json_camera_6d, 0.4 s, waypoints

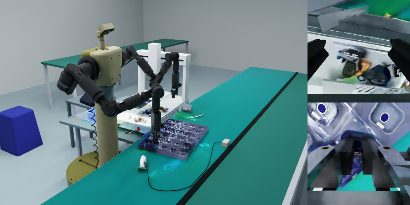R 12 239 1702, 0 94 34, 30 33 -90, 10. L 174 -50 2300, -1 94 35, -33 33 -88, 78. Camera 859, 0 -94 -34
{"right": {"position": [0.012, 0.239, 1.702], "rotation": [0.955, -0.096, 0.279, 0.295, 0.328, -0.897], "gripper": 0.010}, "left": {"position": [0.174, -0.050, 2.300], "rotation": [0.942, 0.126, -0.310, -0.335, 0.328, -0.884], "gripper": 0.078}}

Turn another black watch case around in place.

{"right": {"position": [0.012, 0.239, 1.702], "rotation": [0.912, 0.145, -0.385, -0.411, 0.311, -0.857], "gripper": 0.023}, "left": {"position": [0.174, -0.049, 2.299], "rotation": [0.942, 0.125, -0.311, -0.335, 0.327, -0.884], "gripper": 0.078}}
